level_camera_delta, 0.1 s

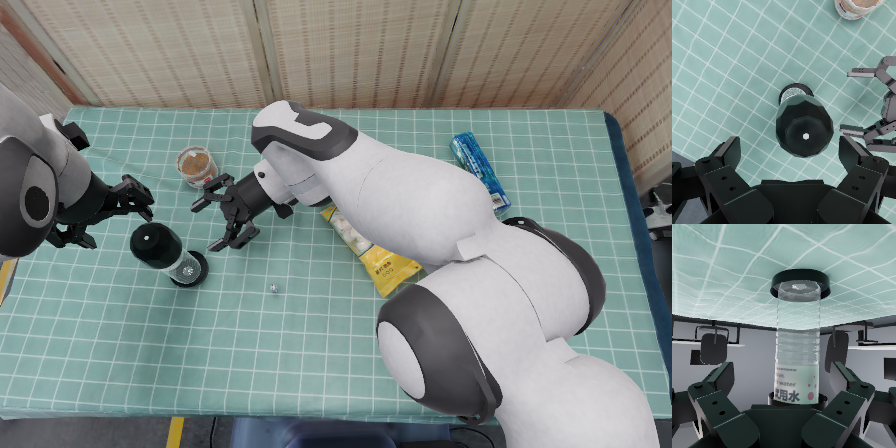R -271 743 291, -84 34 -43, 47 4 -88, 85. L -352 596 233, 0 100 -1, 87 1 50, 85. Camera 860, -1 93 37, 100 2 0

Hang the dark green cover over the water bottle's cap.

R515491489496496497501 L490495488502503500501
